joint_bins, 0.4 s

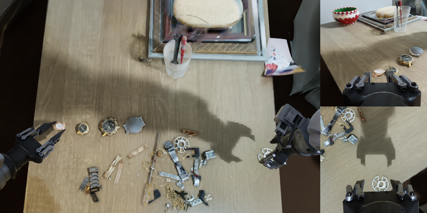R joints 15 49 -125 72 83 -2 -15, 371 -341 58, 9 21 -97, 80 -60 -6, 64. L joints 29 -52 69 -45 -66 -36 11, 481 208 47, 63 -59 -50, -69 -73 -1, 34. Camera 151 -45 1163, 31 -2 -95, -7 -100 0

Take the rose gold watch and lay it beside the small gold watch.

123 128 127 123 120 136 129 182 136 124 116 134 132 128 126 0
